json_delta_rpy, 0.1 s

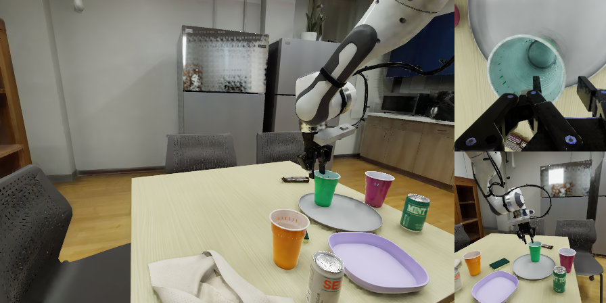R 652 -156 129, -2 -25 -97, 0 97 -25, 45. Camera 94 444 403, 88 -39 -26, -40 -92 3

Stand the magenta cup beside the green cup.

{"arm": {"position": {"x": -3.5, "y": -13.2, "z": 5.8}, "rotation": {"roll": 1.4, "pitch": -0.3, "yaw": -0.7}}}
